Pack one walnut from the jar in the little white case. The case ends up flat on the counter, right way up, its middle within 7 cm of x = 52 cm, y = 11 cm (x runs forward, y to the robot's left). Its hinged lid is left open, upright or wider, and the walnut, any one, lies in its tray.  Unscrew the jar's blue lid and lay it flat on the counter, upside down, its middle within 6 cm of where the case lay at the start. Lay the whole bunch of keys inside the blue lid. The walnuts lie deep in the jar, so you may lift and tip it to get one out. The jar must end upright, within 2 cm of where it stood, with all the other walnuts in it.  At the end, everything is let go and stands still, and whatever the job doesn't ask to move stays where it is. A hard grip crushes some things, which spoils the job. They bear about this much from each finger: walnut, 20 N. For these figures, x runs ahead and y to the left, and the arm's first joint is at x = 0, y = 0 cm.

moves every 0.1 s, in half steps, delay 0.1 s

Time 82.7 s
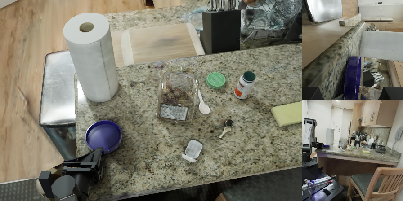C556 R460698337499532595499405531033

R503522486445500497500
R504520484440500497500
R504520484442500498500
R502518483445498497500
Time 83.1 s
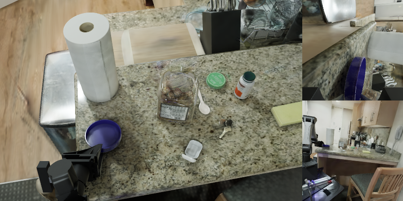C556 R460695338499551586500414551033

R504520477454498497500
R503518470462500498500
R503518461469500499500
R504514459473502499500
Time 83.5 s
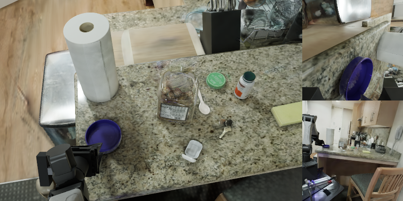C556 R460697337500566575499425566033

R504488459481508506500
R502460460486514513500
R500418454495522522500
R497390448500528530500
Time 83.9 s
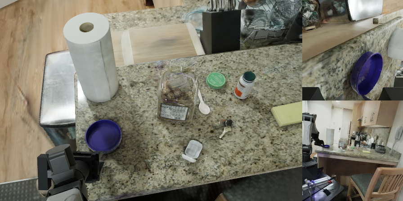C556 R462694330501572569507431572033

R516378463502536542500
R533384482501542553500
R568418510498548558500
R603452525492552560500
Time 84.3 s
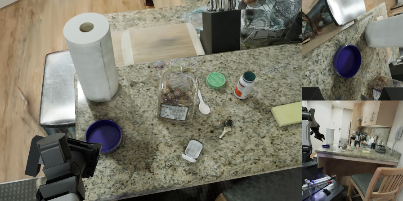C556 R466671330498567574537431562033

R616476529489552558500
R610488533488550560500
R599496540490546560500
R595504543489546562500
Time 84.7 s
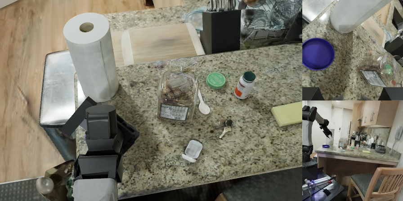C556 R489660337502564576572446543033

R596508541489546562500
R597504544492546564500
R597502544494546565500
R597502544497546564500
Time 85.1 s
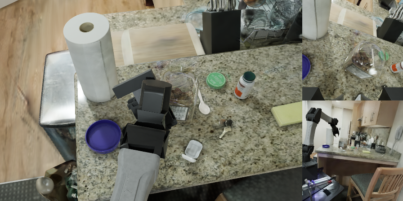C556 R510655346504564577593470519033

R594506545497544560500
R589510542497540555500
R563516535496528541500
R542524528496518528500
